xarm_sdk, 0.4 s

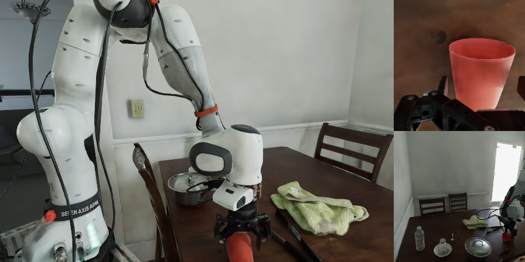R 294 -346 47, 0 2 -100, 72 -70 -1, 88. Camera -137 -623 498, 68 70 -22, 71 -71 -3
arm.set_servo_cartesian([294.5, -345.5, 46.9, -179.4, -0.7, 45.7])
arm.set_gripper_position(845)

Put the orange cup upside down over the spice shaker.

arm.set_servo_cartesian([290.5, -341.5, 40.0, -179.6, -20.4, 45.2])
arm.set_gripper_position(848)
